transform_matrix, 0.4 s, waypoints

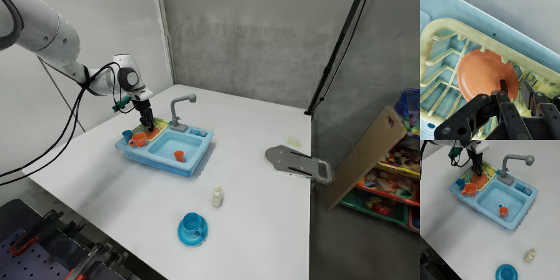R 704 188 86, -1 -14 -99, 86 50 -8, 26. Camera 212 -390 564, 70 34 -63, 43 -90 0
matrix: -0.507 0.862 -0.005 0.704 0.854 0.502 -0.140 0.188 -0.118 -0.075 -0.990 0.086; gripper: 0.026

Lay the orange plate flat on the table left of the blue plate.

matrix: -0.507 0.862 -0.002 0.703 0.853 0.501 -0.147 0.187 -0.126 -0.076 -0.989 0.088; gripper: 0.000
